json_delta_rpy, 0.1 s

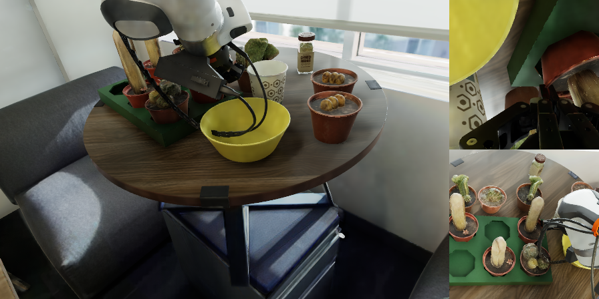R 679 -68 79, 50 34 -80, -28 93 23, 4. Camera 229 -578 379, 52 62 -59, 71 -70 -11

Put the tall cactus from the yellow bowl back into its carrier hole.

{"arm": {"position": {"x": 0.0, "y": -1.4, "z": -2.0}, "grip": 0.00}}
